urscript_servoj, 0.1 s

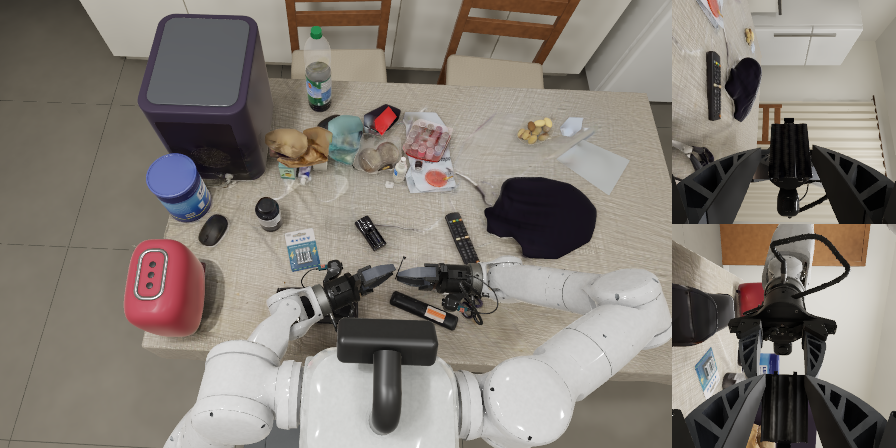R joints -10 -33 -53 -91 -54 -20 -67, 292 -84 202, -1 100 -1, 0 1 100, 33. L joints 113 -66 -68 -111 -95 35 -12, 297 -53 199, 45 -89 -1, 1 -1 100, 52. Camera -24 59 1234, 39 2 -92, 5 -100 0
servoj([-0.1706, -0.5785, -0.9229, -1.5962, -0.9400, -0.3471, -1.1619]) # right
rq_move(162) # right
servoj([1.9654, -1.1493, -1.1947, -1.9325, -1.6596, 0.6158, -0.2033]) # left
rq_move(106) # left

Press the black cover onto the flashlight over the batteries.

rq_move(175) # right
servoj([1.9330, -1.1943, -1.1678, -1.9134, -1.6574, 0.6047, -0.1674]) # left
rq_move(108) # left
